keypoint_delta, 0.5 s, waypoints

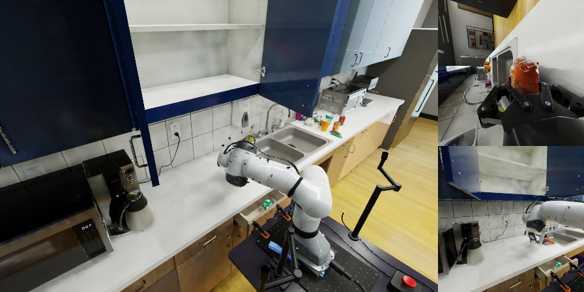R 280 948 1280, 82 40 41, -31 91 -27, 63. Camera 994, 0 52 86, 100 0 0

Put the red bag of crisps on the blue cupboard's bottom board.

R501498500500494502499502499
